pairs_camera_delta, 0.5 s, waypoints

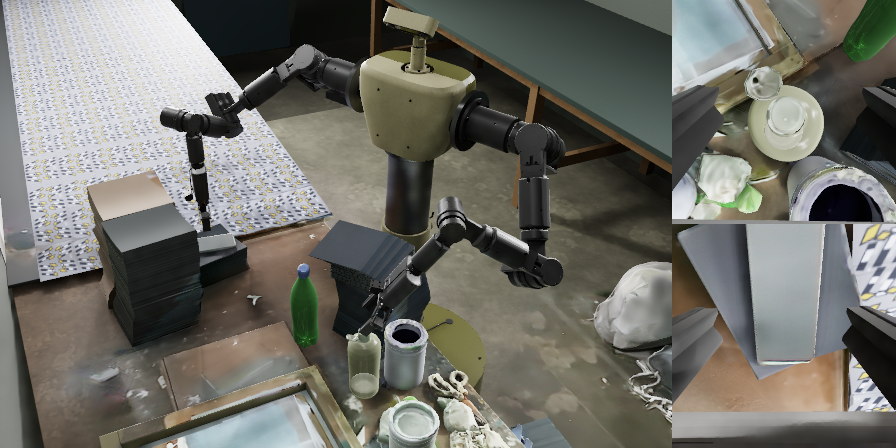R -404 -5 2150, 0 82 57, -27 -55 79, 76. L 68 235 1694, -55 65 52, 12 -56 82, 78. Camera 1385, 0 -83 -56

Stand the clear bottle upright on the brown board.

R: position x=+2 y=+2 z=+3 rotation rx=+0.0 ry=+0.2 rz=+0.2 grip=+2 | L: position x=+6 y=+39 z=+26 rotation rx=+1.6 ry=-1.3 rz=-1.8
